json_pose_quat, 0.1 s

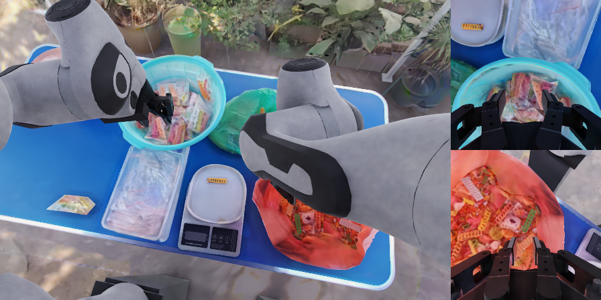R 337 -126 128, -40 -21 -89, -62 78 9, 23. L 447 240 167, 1 -17 -98, -20 97 -17, 48. Camera 145 9 793, 38 7 -92, 19 -98 0
{"right": {"position": [0.337, -0.126, 0.128], "rotation": [0.229, 0.332, -0.915, 0.034], "gripper": 0.023}, "left": {"position": [0.447, 0.240, 0.167], "rotation": [0.005, 0.100, -0.991, 0.087], "gripper": 0.048}}

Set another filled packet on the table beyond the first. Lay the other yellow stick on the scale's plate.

{"right": {"position": [0.344, -0.139, 0.125], "rotation": [0.247, 0.297, -0.921, 0.037]}, "left": {"position": [0.467, 0.224, 0.160], "rotation": [0.009, 0.052, -0.995, 0.089]}}
